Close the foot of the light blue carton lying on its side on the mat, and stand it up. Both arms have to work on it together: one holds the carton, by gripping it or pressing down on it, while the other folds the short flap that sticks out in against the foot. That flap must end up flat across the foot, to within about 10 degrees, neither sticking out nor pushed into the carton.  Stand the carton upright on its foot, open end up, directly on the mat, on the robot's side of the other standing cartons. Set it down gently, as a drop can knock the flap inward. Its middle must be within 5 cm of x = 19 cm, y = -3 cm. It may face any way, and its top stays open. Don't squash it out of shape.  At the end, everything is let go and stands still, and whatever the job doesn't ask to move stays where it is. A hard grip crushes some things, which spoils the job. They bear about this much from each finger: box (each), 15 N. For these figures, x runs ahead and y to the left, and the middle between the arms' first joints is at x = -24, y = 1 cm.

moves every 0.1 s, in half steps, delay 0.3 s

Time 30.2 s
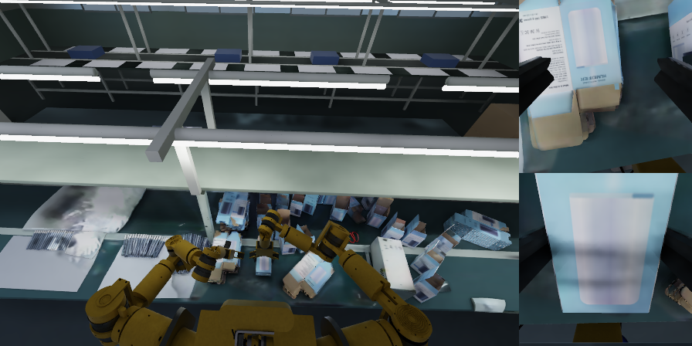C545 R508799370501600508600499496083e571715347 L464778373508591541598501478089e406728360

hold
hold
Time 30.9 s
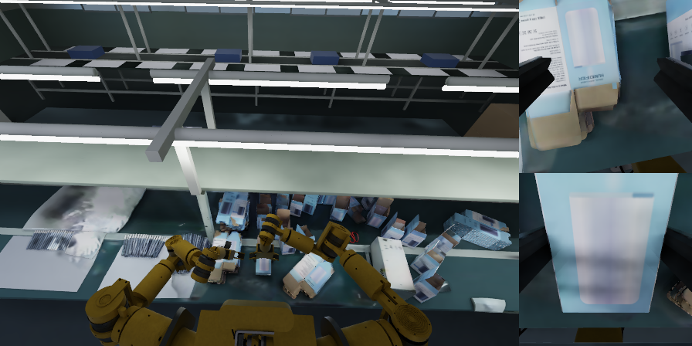C545 R508798370499598521600502498083e575718348 L466777373511590543597500475085e407728360

R502496504534490502500 L526488493506510496495
R500496508536490504500 L526490493506510496495
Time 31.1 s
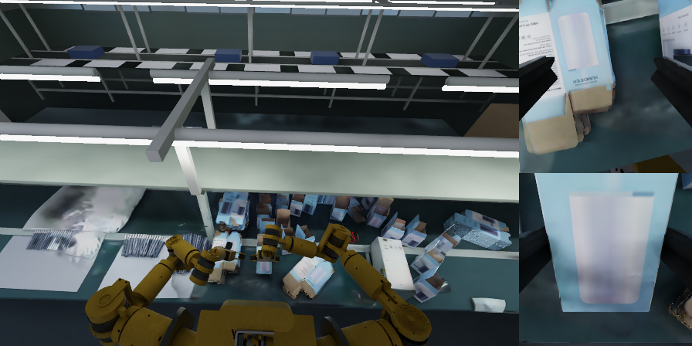C545 R508798371497594535600504500083e577720348 L469776372514589544596499472083e408728360

R500498510536490504500 L526490495508510496495
R500500510536492504500 L526490495506510496495
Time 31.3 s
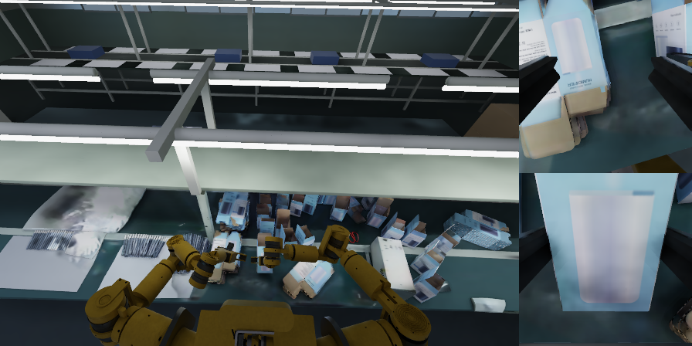C545 R509798372495590544600504502083e577721348 L471775371516588545595499469080e408727359

R500500510536492504500 L526490495506510498495
R500502510534490502500 L524492495506510498495e514514489
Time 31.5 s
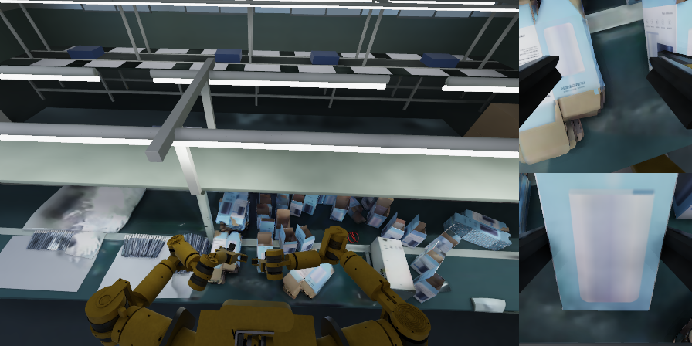C545 R509797375492581559600505507083e578724347 L474774371520586547593498465076e409727359

R500504508534490502500 L526492493506510496495e517530481
R498504506536492504500e497554472 L528496489506510496495
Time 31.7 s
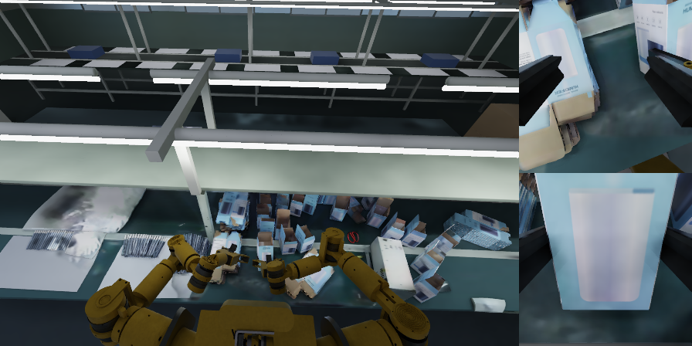C545 R510796377489571570599506509083e577726346 L477773370523585548592498461073e410727359

R498504504536492502500e498562466 L528496489506510496495
R502514498532492503500 L528498489504510496495
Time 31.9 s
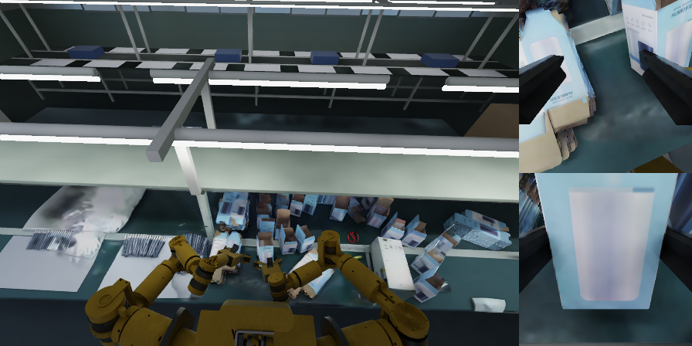C545 R510796379486561578599506513083e577730344 L480771370526583550590497457070e412729357

R500512500534492504500 L528500489504510496495e511526481
R500510500534492502500 L526496493506510496495
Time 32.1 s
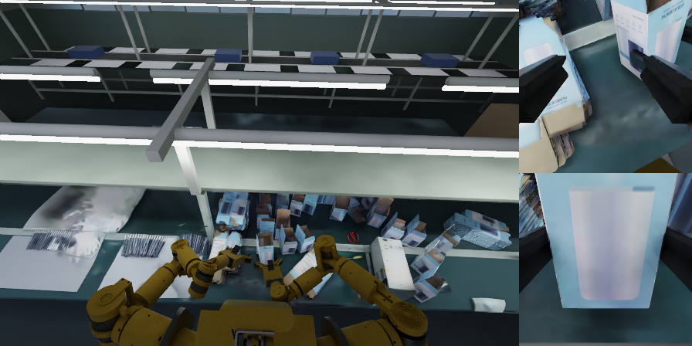C545 R509795380483551584599506516083e576734342 L482770370528581551589497454067e413732356

R500512498534492502500e514568453 L528500489504510496495
R500514498534492502500e524576447 L528500489504510498495e505514488
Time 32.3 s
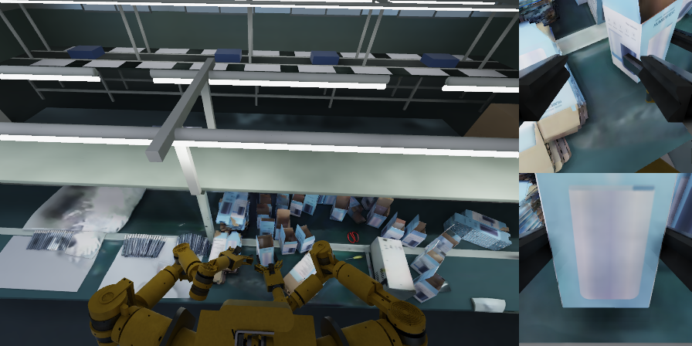C545 R510796381479536591598505520083e576740338 L486770369532579552587497450063e415737352

R510524494532494503500 L526498493506510498495
R506520494520496501500 L528498495506510496495
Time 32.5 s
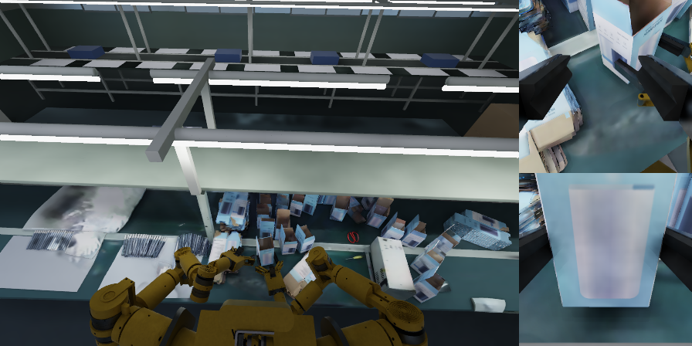C545 R508795381476522595597504524083e577746333 L488769368535578552585497447060e416740350

R502520494508498498500 L528502493506510496495
R500512498506500502500e519528475 L526500495506510496495
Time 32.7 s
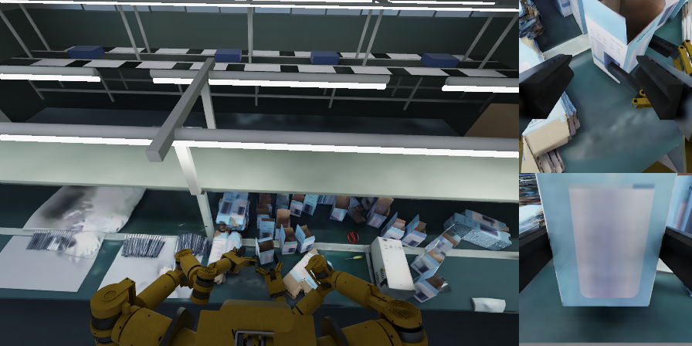C545 R510796382475512596597502525083e578752329 L491769368537577552583497445058e416741349

R500512500504500502500e523530475 L524502493504508498495
R508518500502500500500 L522502495504508498495
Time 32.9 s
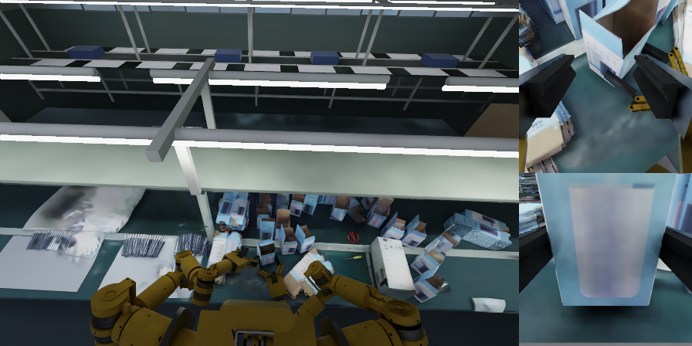C545 R510799381473506596596500527083e579756325 L494768367542574553580497441054e416743348

R504510500 L514500497504506498495
R500508500 L510502500504504498495
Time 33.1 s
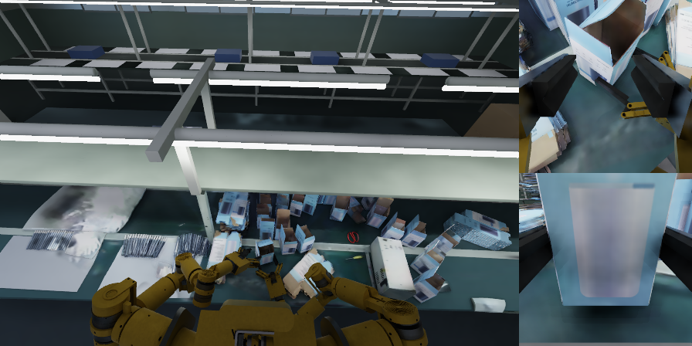C545 R509799381472504596596501528083e580758323 L497768367544573553578497438050e416744347

R500506500e515516485 L516500497504506498495
R500506498e517518483 L514502497504506500495
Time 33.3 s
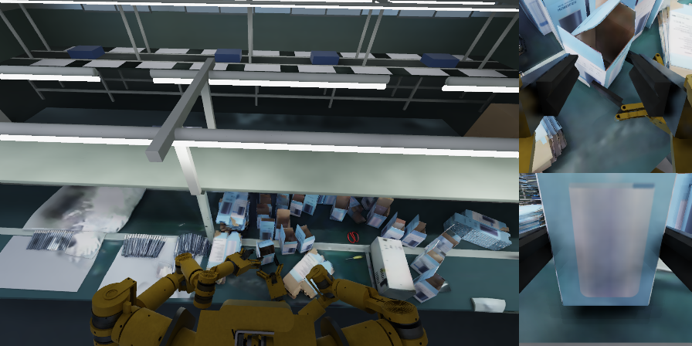C545 R510800381472503596596500528083e581760322 L499768366546571553577498436047e415745347

R508512500 L510502500502504500495
R502508500 L508502500502502498495
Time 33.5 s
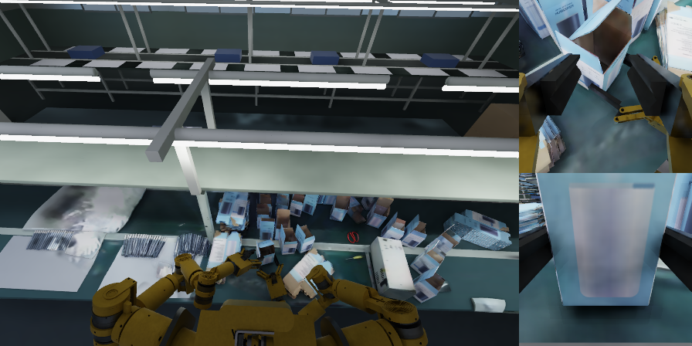C545 R509800382472502596596500528083e582761321 L501768366548570553575498434044e415745346

R500506500 L510500500502504498495e499516488
R500504500e511512487 L510502498502504500495e499516486
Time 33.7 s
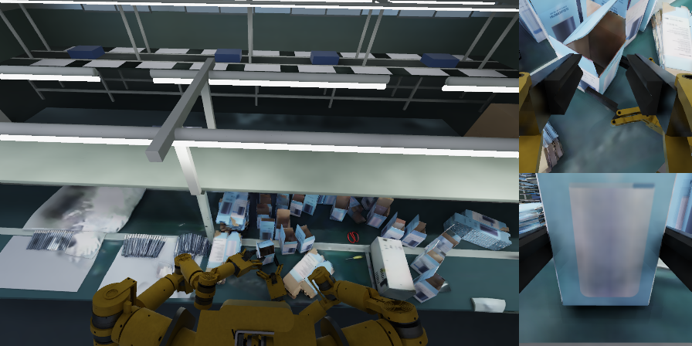C545 R510802381472503596596500528083e583762320 L502768366549569552574498433040e414746346

R500504498e515514485 L512502495502504498495
R506508500 L510502498502504498495
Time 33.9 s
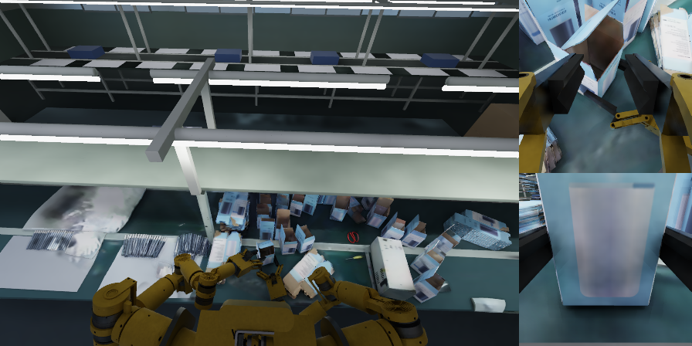C545 R510803381472503596596500528083e584763319 L503768366550568553573499431037e414747346

R502506500 L506502500502502500495
L506502500502502500495
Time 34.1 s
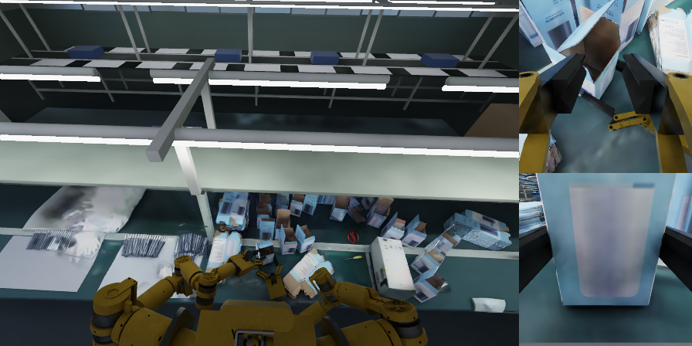C545 R509802381472502596596500528083e585763318 L504768365551568552572499431035e414748345

L506500500502502500495e501514488
Re511512487 L506500500502502500495e501516484
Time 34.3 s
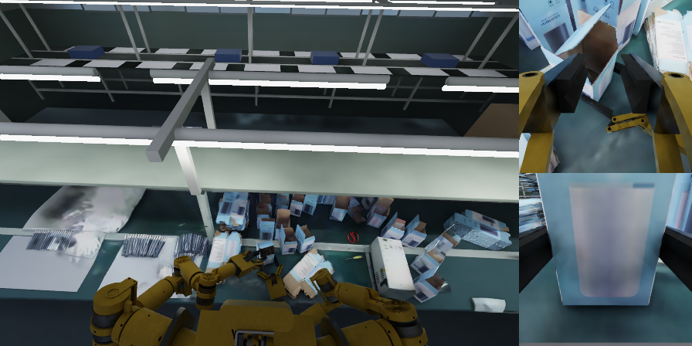C545 R510803381472503596596500528083e585764318 L505768365553567552571499430030e413748345

R498502500e513514485 L508502496500502498495
R506508500 L506502498500502498495
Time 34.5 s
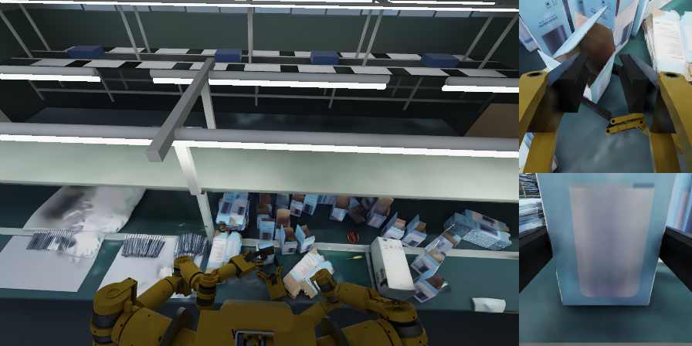C545 R510803381472503596596500528083e586765317 L506768365553566553570500429027e413749344

L504502498500502500495
L504502500502502500495
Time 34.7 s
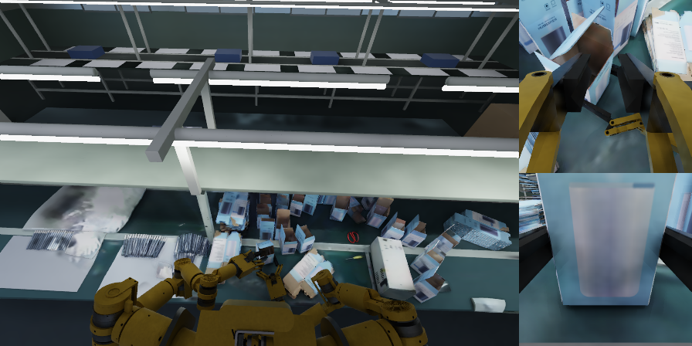C545 R510803381472502596596500528083e587765316 L507768365554566552570499429024e413750343

R498502500 L504500500502502500495e499512488
L502502500500502500495e501514486
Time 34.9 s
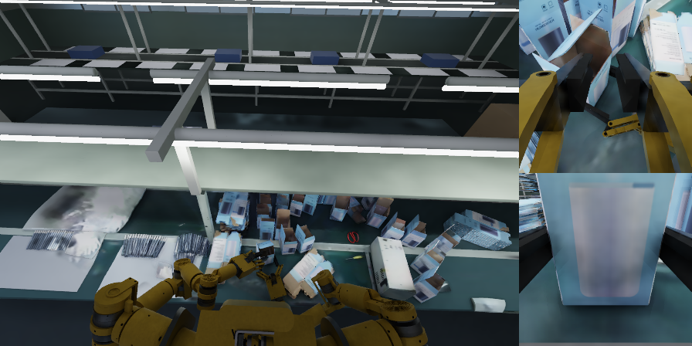C545 R510803381472503596596500528083e587765316 L507768365554566552570499428020e413750343

Re511512485 L504502498500502498495
Re513512485 L504502500500502500495
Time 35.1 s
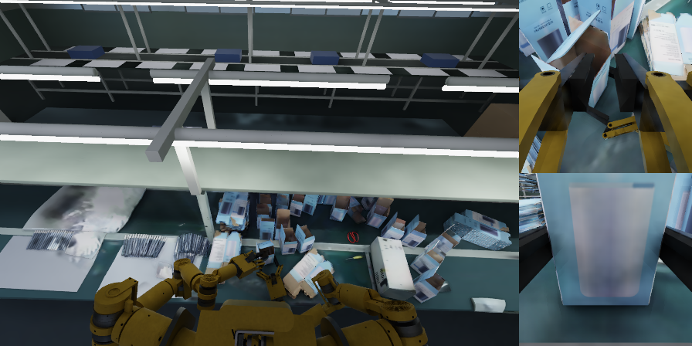C545 R509803381472502596596500528083e587766316 L508768365555565552569500427017e413751342

R506504500 L504502500500500500495
L504500500502500500495
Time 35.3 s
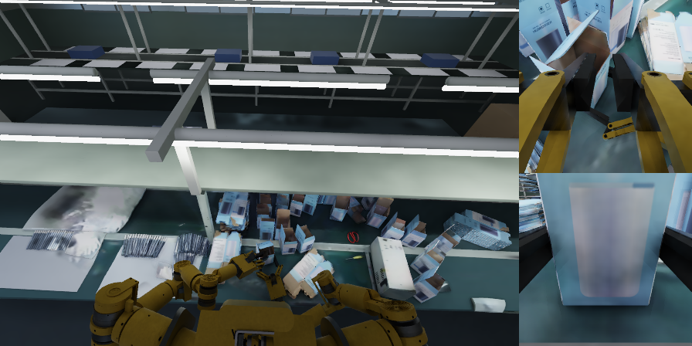C545 R509803381472502596596500528083e588766315 L508768365556565552568499427014e413752341

L504500498502502500495
L506500500500502498495e499512488
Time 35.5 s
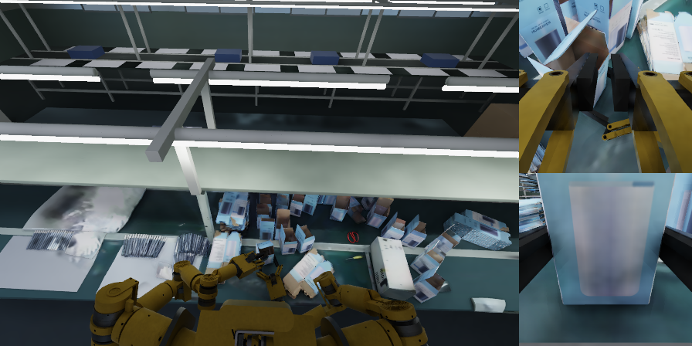C545 R509803381472503596596500528083e588767314 L509769365556565552568500427010e413752341

Le501514486
Re509510488 L500502496
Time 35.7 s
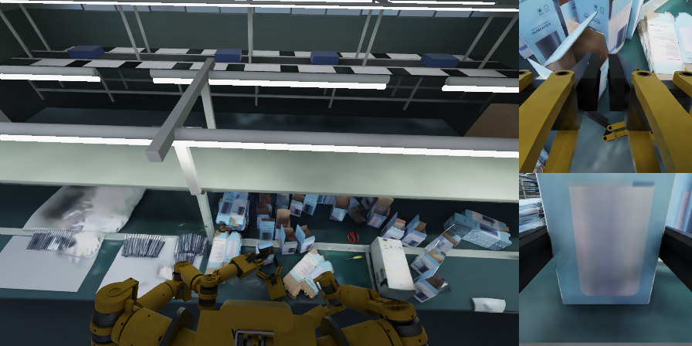C545 R509803381472503596596500528083e588767314 L509769365556565552568500427003e413752341

Re509510488 L500500498
hold
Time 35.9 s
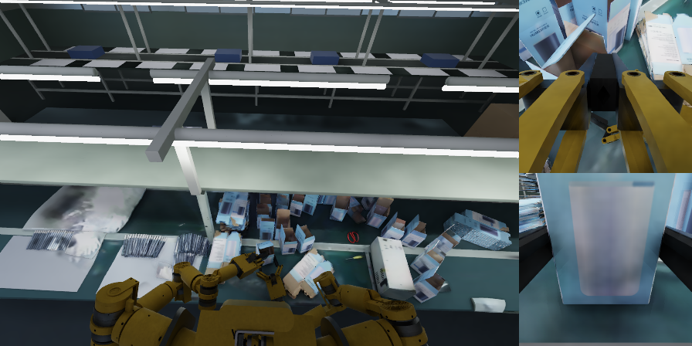C545 R509803381472503596596500528083e589767314 L510769365557564551567500426000e413753340

hold
hold
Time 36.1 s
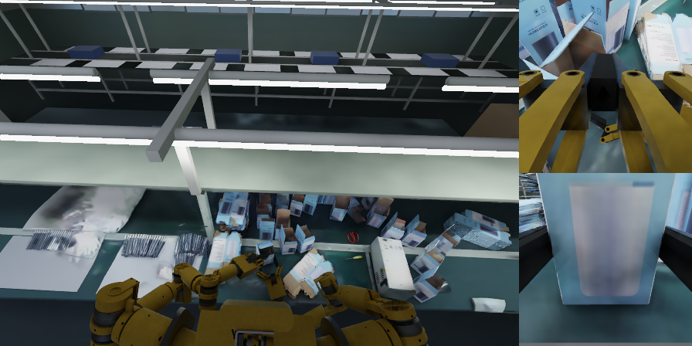C545 R509803381472502596596500528083e589767314 L510769365557564551567499426000e413754340

hold
R498500500 L503502512
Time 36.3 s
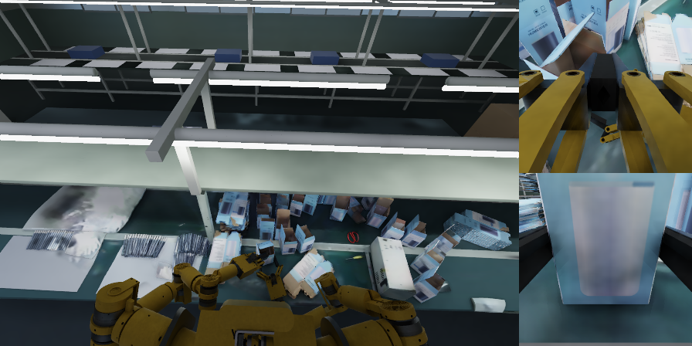C545 R509803381472502596596500528083e589768314 L510769365557564551567499426000e413754340

L503502524
R498500500 L501504530
L501502528502500502500
L497502528
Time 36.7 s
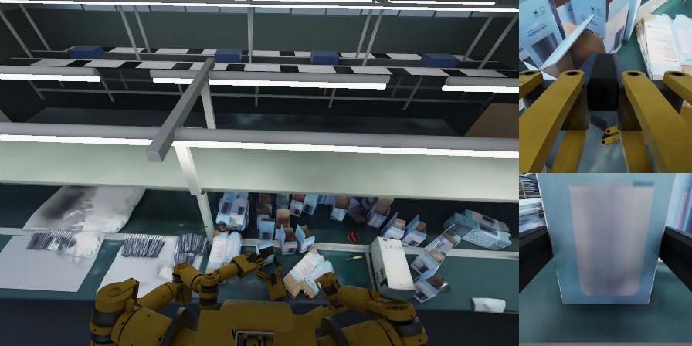C545 R509803381472502596596500528083e589768313 L510769367557564551567499426000e412754340

L497500530
Re511510485 L497500530
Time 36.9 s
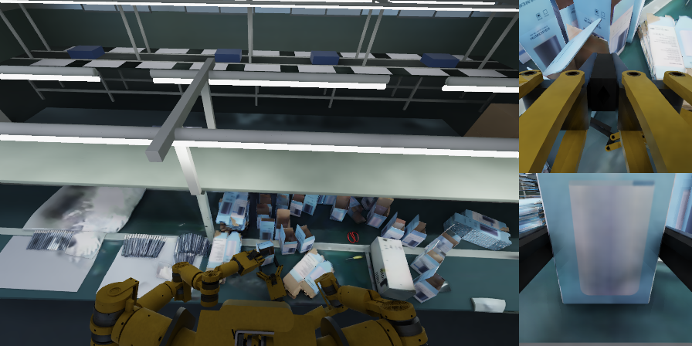C545 R509804381472502596596500528083e589768313 L511769369557564551567500426000e411753341

Re511512483 L497498530e492504498
L495498528e494506496
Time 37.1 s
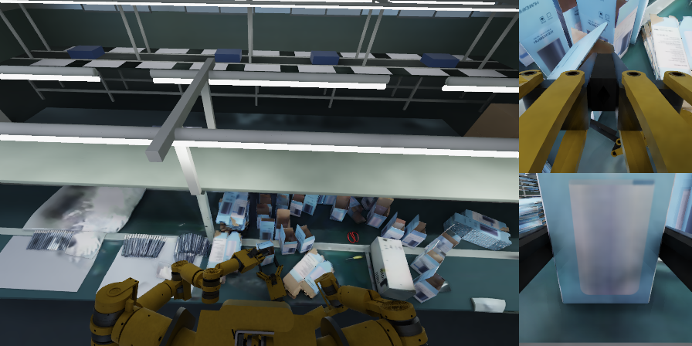C545 R509804381472502596596500528083e590768313 L511769372557564551567500426000e410752342

L495502524
L495500528
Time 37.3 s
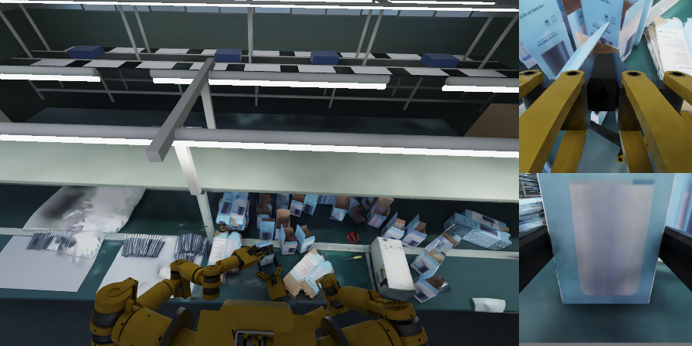C545 R509804381472502596596500528083e590769312 L510769376556564552567501426000e409752343

L493498530
L491496530
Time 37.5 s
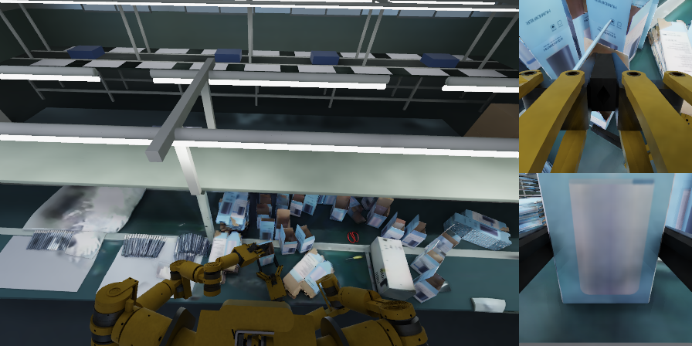C545 R509804381472502596596500528083e590769312 L510769378557564551567501426000e408753343

L493498526
L493498526
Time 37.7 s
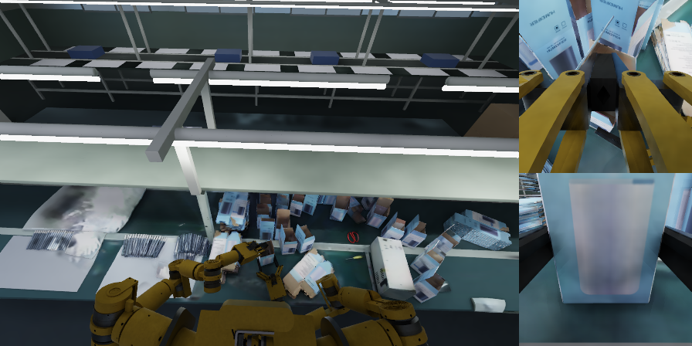C545 R509804381472502596596500528083e590769312 L510769381557565551567500426000e406752344

Re509510486 L491498528e492504498
Re511510483 L493498522e498506494
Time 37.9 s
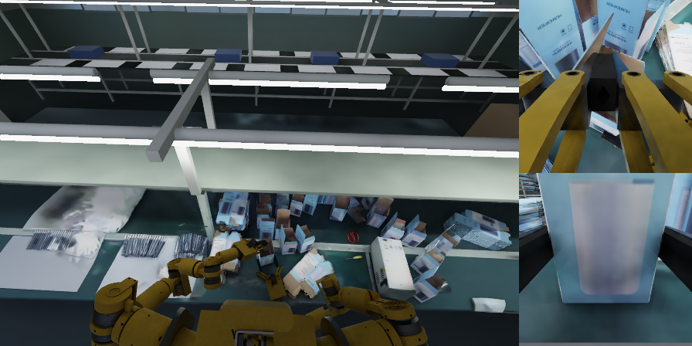C545 R509804381472502596596500528083e590769312 L509769384557564551567500426000e405752345

L496500508
L498500506
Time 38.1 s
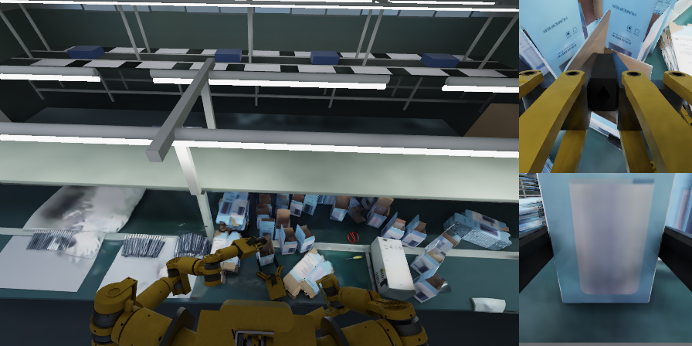C545 R509804381472502596596500528083e591769312 L508769386556564552567501426000e404752345

L498500504
hold
